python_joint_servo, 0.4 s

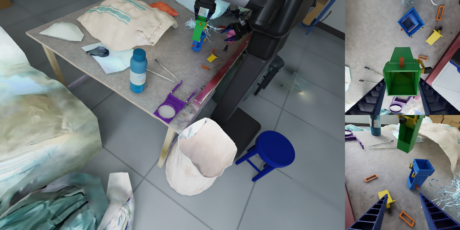R joints 6 -62 49 -133 4 11 -77, 228 -49 160, 49 76 -42, 87 -44 22, 64. L joints -91 59 -71 -110 94 89 74, 336 130 274, 0 0 -100, -84 -54 0, 59. Camera -246 1158 868, 29 -51 -81, -72 -67 17
right.servo_j([0.102, -1.088, 0.862, -2.316, 0.078, 0.188, -1.339])
right.gripper.move(0.064)
left.servo_j([-1.580, 1.031, -1.232, -1.913, 1.640, 1.548, 1.286])
left.gripper.move(0.059)

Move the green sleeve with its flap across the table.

right.servo_j([-0.152, -0.961, 1.066, -2.415, -0.024, 0.759, -1.448])
left.servo_j([-1.510, 1.077, -1.258, -1.876, 1.582, 1.499, 1.672])
left.gripper.move(0.018)
